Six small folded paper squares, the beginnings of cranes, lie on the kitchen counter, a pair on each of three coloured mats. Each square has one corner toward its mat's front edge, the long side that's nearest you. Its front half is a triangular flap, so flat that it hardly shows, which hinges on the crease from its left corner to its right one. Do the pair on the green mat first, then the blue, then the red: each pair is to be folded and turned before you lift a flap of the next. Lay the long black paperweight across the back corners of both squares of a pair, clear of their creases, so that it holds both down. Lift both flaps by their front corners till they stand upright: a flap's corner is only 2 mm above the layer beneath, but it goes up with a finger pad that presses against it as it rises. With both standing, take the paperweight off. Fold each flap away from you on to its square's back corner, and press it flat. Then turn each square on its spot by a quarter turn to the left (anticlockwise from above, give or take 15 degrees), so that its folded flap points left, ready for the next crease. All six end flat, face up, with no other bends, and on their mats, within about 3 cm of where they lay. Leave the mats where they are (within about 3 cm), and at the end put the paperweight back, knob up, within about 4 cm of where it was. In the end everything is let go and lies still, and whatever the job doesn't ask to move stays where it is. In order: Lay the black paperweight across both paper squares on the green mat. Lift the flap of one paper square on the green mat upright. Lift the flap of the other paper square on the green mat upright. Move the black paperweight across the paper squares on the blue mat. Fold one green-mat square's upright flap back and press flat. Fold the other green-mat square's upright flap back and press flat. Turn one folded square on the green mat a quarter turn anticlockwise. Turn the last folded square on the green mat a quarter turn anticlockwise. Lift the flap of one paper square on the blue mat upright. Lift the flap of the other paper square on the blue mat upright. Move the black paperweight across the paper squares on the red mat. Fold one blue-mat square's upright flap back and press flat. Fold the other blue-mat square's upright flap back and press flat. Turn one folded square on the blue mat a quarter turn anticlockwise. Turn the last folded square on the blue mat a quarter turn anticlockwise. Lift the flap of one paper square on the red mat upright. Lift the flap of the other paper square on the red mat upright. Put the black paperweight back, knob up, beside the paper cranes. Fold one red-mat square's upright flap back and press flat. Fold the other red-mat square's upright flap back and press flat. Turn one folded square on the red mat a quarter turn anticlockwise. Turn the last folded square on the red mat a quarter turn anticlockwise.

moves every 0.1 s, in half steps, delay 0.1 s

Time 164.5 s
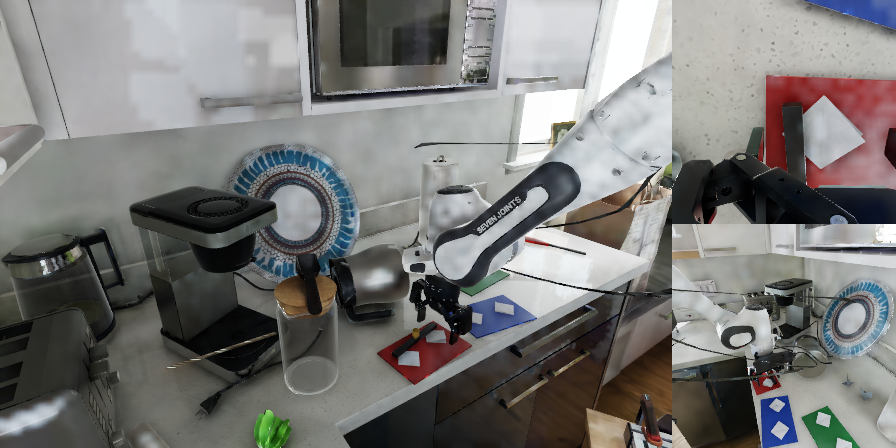C522 R554642423497600504561505421088e617511344

R489508514
R489506512
R492504508
R497502505
hold
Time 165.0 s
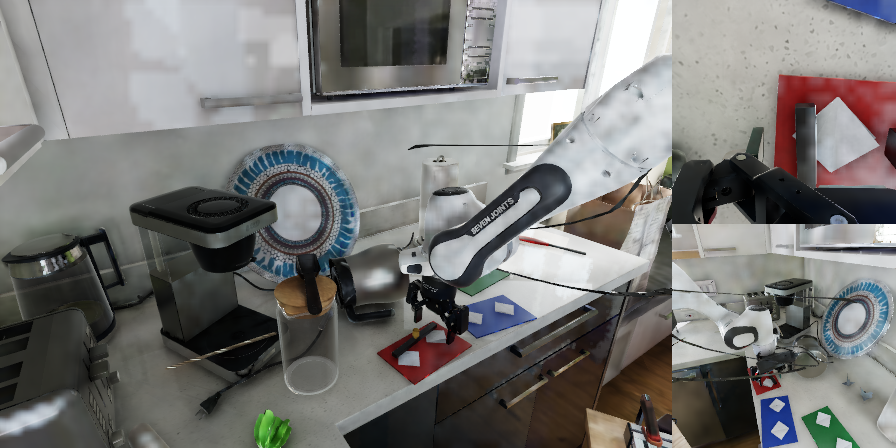C522 R552643425497600504563505422088e615512346

hold
hold
hold
R502498500500500502488
R500496498500500502488
R498488502502500502491
